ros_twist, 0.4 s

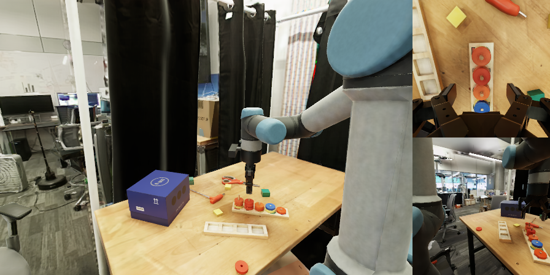R 462 -115 109, 0 0 -100, 52 -85 0, 72. Camera 57 491 496, 71 -66 -25, -69 -72 -2

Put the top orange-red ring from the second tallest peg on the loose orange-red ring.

twist: {linear: {x: 0.000, y: 0.000, z: -0.082}, angular: {x: 0.00, y: 0.00, z: 0.00}}
gripper: {position: 0.052}
